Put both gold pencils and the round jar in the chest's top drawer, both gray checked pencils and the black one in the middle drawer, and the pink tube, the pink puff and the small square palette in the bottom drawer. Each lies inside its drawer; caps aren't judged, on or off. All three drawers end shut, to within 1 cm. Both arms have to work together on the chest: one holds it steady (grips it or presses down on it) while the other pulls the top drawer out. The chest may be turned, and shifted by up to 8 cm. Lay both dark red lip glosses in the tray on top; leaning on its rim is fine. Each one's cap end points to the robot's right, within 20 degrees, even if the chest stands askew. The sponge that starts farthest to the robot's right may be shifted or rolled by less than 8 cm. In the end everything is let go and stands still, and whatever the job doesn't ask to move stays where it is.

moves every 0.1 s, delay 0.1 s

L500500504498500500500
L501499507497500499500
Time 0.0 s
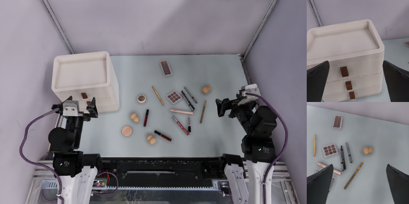C559 R574663357479515597597494522085 L428655356504481598599511499085

L502498519492500498500
L503494527489499498500
L504487535487498497493
L504482538486497496493
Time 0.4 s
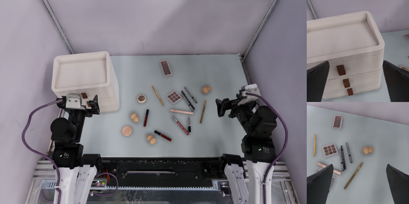C559 R574663357479515597597494522085 L430658364505496600599510495084

L502481532490496496495
L503481532490495495489
L505482532489495495489
L506480530490495495492
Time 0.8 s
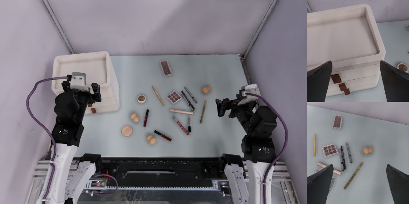C559 R574663357479515597597494522085 L432657377503513599600507496068

L506483534489494495488
L506489534488494495489
L507488533488494496492
L509486535489494496487
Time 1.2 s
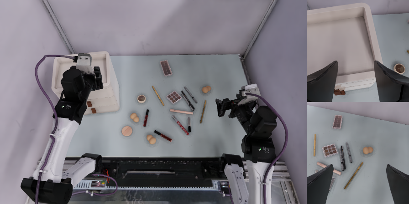C559 R574663357479515597597494522085 L435657390500530596600504499057

L510489536488494496488
L510491537488494495491
L510495537487493495500
L509497533487493496500
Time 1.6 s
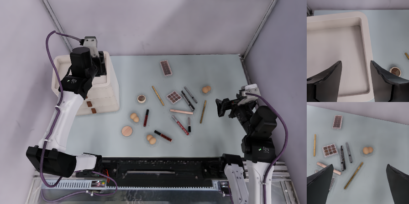C559 R574663357479515597597494522085 L438658404497544590600501502045

L508498528489494497500
L506497521490495497500
L503495509494496498500
L502495506495496498500
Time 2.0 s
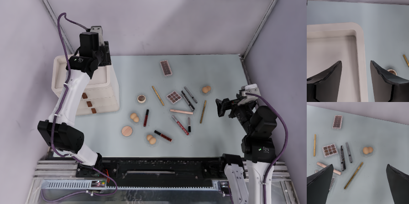C559 R574663357479515597597494522085 L441660414495555583600500506045

L501496504496496498500
L501495507497496499500
L501497508497496499500
L500497506497497499500
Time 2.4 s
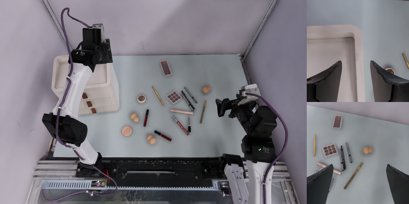C559 R574663357479515597597494522085 L442663416494560579600499508045

L500494505498497499500
L500493505499497499500
L500493506499497499500
L499492504500497499500
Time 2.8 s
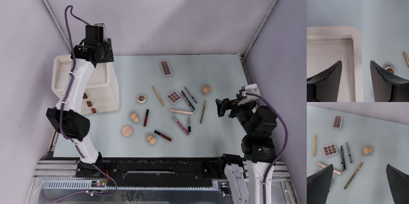C559 R574663357479515597597494522085 L442665418493564576600499509045

L499491502
L498490500502498499500
L498487500503498499500
L498486500503498499500
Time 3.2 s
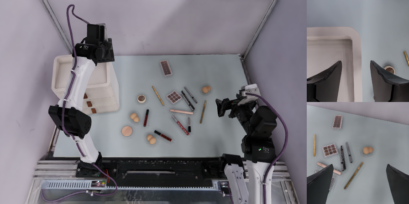C559 R574663357479515597597494522085 L442666419493566575600500510045

L499486501503498499500
L499488501503498500500
L499494501
hold
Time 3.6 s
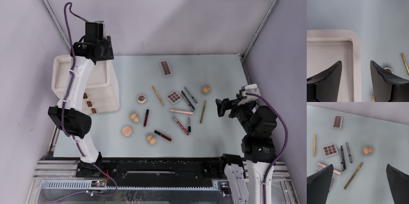C559 R574663357479515597597494522085 L442662419492564577599498511045

hold
hold
hold
hold
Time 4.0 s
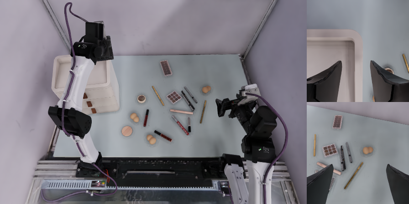C559 R574663357479515597597494522085 L441663419491564576599499512045

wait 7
L500507505
L501516510
L501523515
L500530518
L499529516
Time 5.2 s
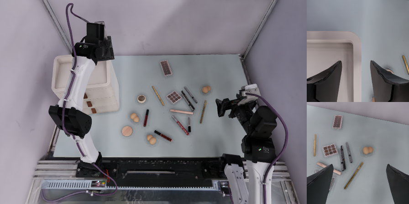C559 R574663357479515597597494522085 L442666421491564576599499512045

L498523514
L498515510
L499509508
L498509506501501499488
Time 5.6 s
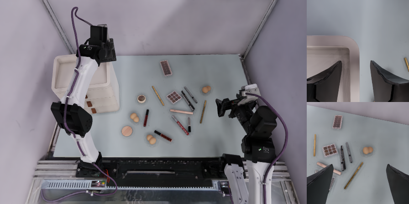C559 R574663357479515597597494522085 L443669424491564577599499512045

L498510504500501499488
L498511503500501500460
L498510502500501500467
L498509502500501500478
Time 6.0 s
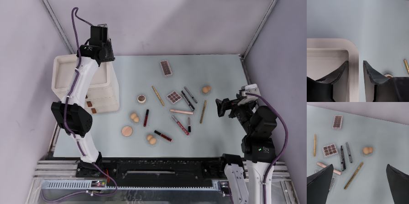C559 R574663357479515597597494522085 L442670425490563577599500512015

L499508502499501499486
L499508502499500499486
L499508501498500499486
L499506502
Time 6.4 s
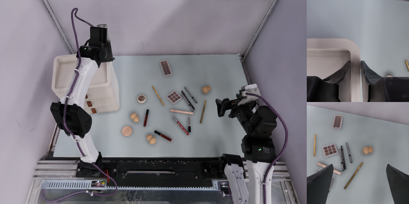C559 R574663357479515597597494522085 L442670425491562578599499512015

L499503502498498499490
L499501502498496499490
L498499502499493499490
L497499503499489499490
L496499502500486499490
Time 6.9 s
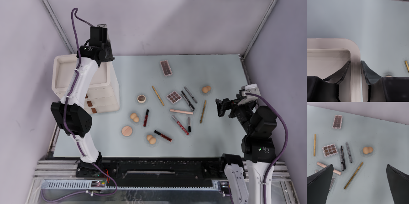C559 R574663357479515597597494522085 L442670425490562578599499513015

L495499502502481499490
L492499500503477499490
L491499499504473500490
L489499498506471500490
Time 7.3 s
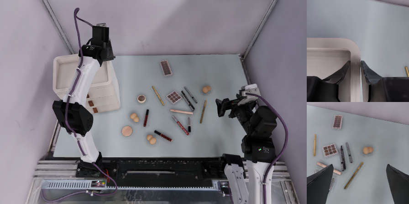C559 R574663357479515597597494522085 L441670427482560578597500523016

L488499497507471501490
L487498496508471501490
L486499495508472502490
L486499494509472502490
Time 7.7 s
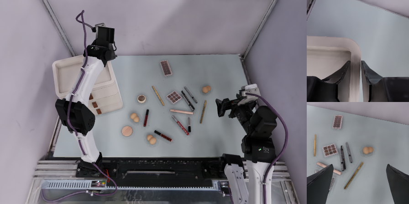C559 R574663357479515597597494522085 L439670428467556576592500540016

L488499494510474503490
L489499494510475504490
L491499495509478504490
L491499495508480503490
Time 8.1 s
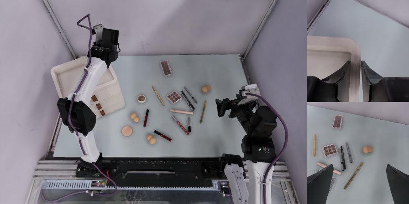C559 R574663357479515597597494522085 L436669427454550573585500553016

L493499496507483502490
L495499496507486502490
L496501496506488501490
L496503496505489501490
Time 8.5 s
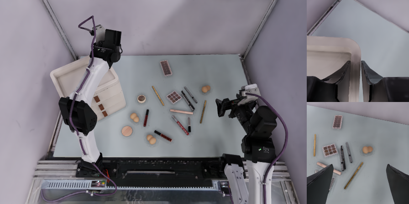C559 R574663357479515597597494522085 L435669427448546572581501559016

L497504496504490500490
L497506496504491500490
L497507495503492499490
L497509495503492499490
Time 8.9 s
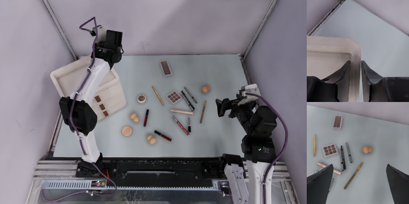C559 R574663357479515597597494522085 L435669427446544572580500560016

L498509495502493499529
L498509495501493499529
L498508495500493500526
L497499495501495501500
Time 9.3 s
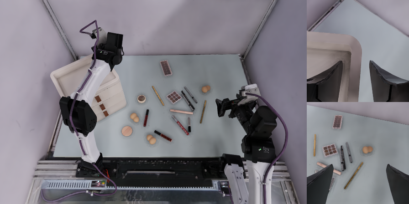C559 R574663357479515597597494522085 L435673427445545570578497563044

L497495494500496502500
L497496494500496502500
L497496494499497503500
L501492493499498502500
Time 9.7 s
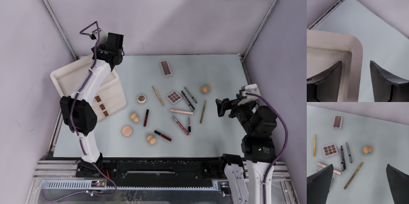C559 R574663357479515597597494522085 L434673427443544569576497565044

L505487491
L511476487
L515466482
L515462480
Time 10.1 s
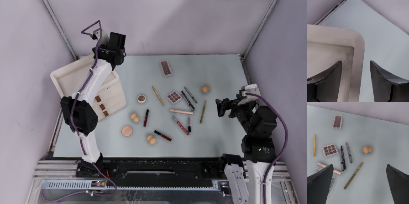C559 R574663357479515597597494522085 L437669424442544568576498565044

L514464478
L507479483
L501491489498499502500
L497500493497499502500
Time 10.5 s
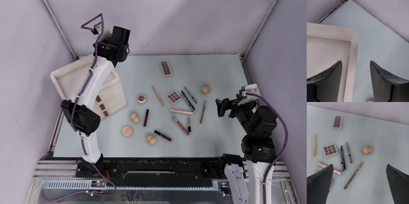C559 R574663357479515597597494522085 L442660419443543570576496565044

L497500497
L498499498
L498498499
L499496499
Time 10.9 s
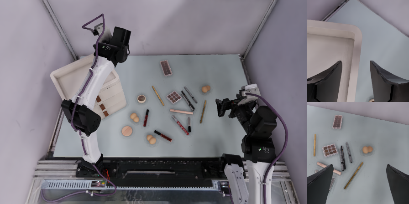C559 R574663357479515597597494522085 L441661419442544568576499565044

L499495500
L499495500
L499496500
L499498500
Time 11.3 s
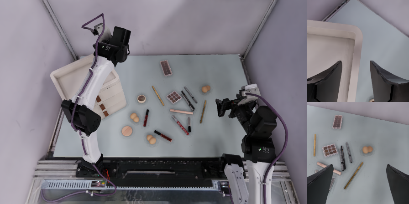C559 R574663357479515597597494522085 L441660418442544568576499565044

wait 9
R496501502500499500500 L500495497501501499500
R491502503499498500500 L500492494501502499500
R479506507498496501500 L489489485500504499500
R469510511498494501500 L478486476499505498500
R464511513498496501500 L468488470498505498500
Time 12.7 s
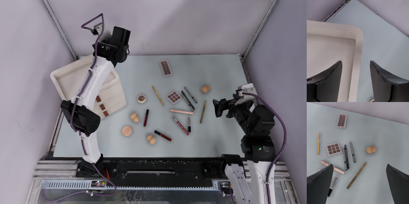C559 R567665357471517594595495531085 L439659416442544569576500564044

R466512515498499502500 L462490471498505497500
R468509515499502502500 L463498476497505498500
R483503513501505502500 L479506486496506498500
R482501512502506503493 L481510489495507498500
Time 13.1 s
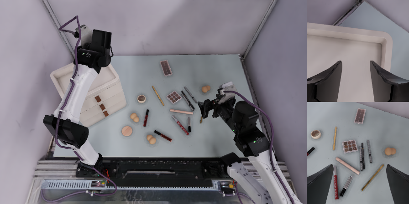C559 R553671360462523589591496540085 L424654406442544568575499566044

R479499511503505503493 L479511489495507498500
R469501510502502504495 L471511484495507498500
R474502509502502503500 L476506487497506498500
R476503510502504503494 L478502486499507498500
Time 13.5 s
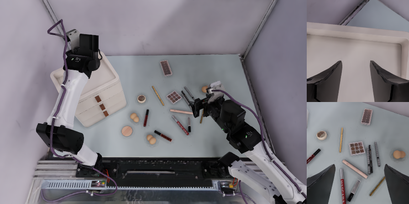C559 R543673362460525588591496542078 L414656400442548566576501565044

R473502509502504504494 L479503487499508498500
R465501507502502505495 L473508484497508498500
R473499507502502505500 L478507488497507499500
R474498507503503505493 L480505488498508499500
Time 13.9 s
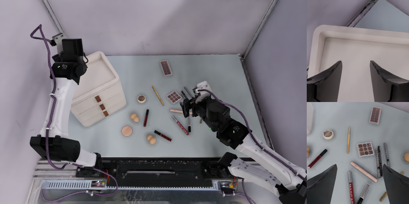C559 R533678363459528587590496544073 L404655394442548566576502565044

R472497506503503505493 L481506487498509499500
R462497504503502505495 L475508483498509498500
R471497504503502505500 L480506487499508498500
R471493505503503506494 L485507492500509498500
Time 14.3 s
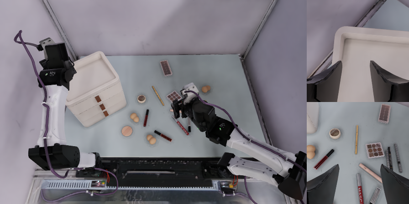C559 R522683363457531585588495546066 L394655387442550565576503565044

R469486505505503508494 L488510496500511498500
R459488504504502508500 L484515496500511498500
R467486504504502507500 L488512498500509498500
R467482504505503509494 L493513506502510498500
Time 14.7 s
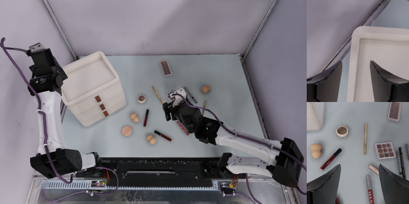C559 R512688363457533584588494548061 L387658382444551565577503563044

R466480504505503510494 L498515513503511497500
R456482503505502510500 L495522515503511496500
R466483503504502508500 L496518513502509497500
R466484502504503508494 L501510513503508498500
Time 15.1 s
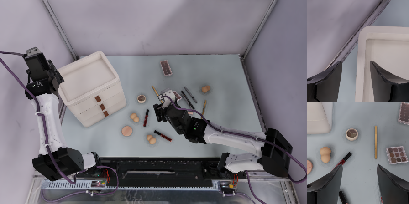C559 R502691363455532584587494549055 L383662383448552567580502561044

R465484502504503509494 L506504513503508498500
R456486501505502509500 L506504511503507498500
R466487501504502508500 L506505510502506498500
R467488500504503508494 L506506509501506499500
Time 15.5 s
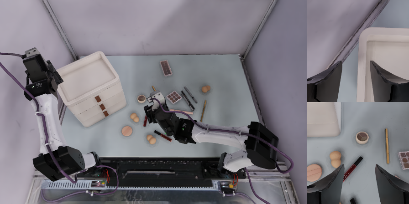C559 R491694362454531583586494550050 L384661384450551570581500558044

R464485500504503509494 L505505507501504499500
R455486499504502510500 L503504505500503499500
R465487499503502508500 L502502503
R467490499503502508500
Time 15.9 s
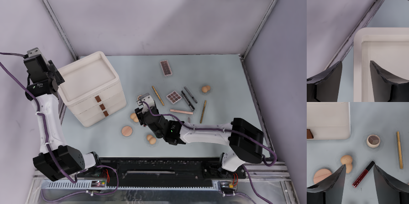C559 R481697361453530583586495551044 L385662385453551572583499555044

R465489499504503508500
R455490498504502509500
R464490498503502508500 L499502500
R466492498503502508500 L499502500
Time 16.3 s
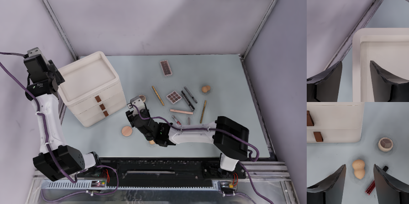C559 R470700360451528583585495552044 L385663386453551572584499555044

R465490500503503508500
R455491499504502509500
R465491497503501508500
R466494498503501507500
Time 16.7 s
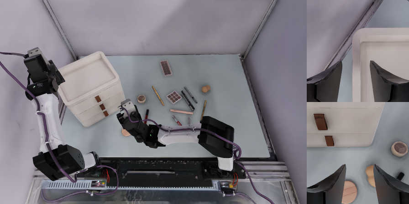C559 R459704359450526583585496553044 L385663386453551572584499555044

R468491501503502507500
R462489503504502508500
R465492500503501507500
R473493501503501506500
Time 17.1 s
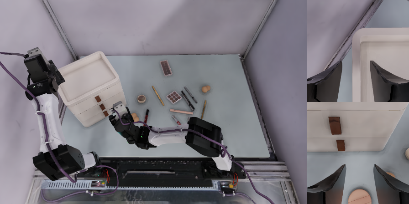C559 R450707360449525582585498553044 L385663386453551572584499555044

R478490504503502506500
R481486506503502507500
R484485507503502506500
R486485507503502505500
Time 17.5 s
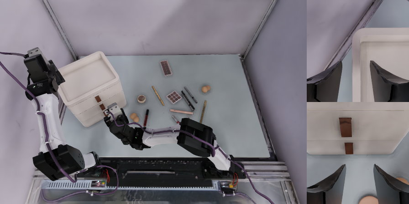C559 R445709361448523582585499553044 L385663386453551572584499555044

R487486507503502505500
R488486507503502505500
R488487507503501504500
R490487506503501504500
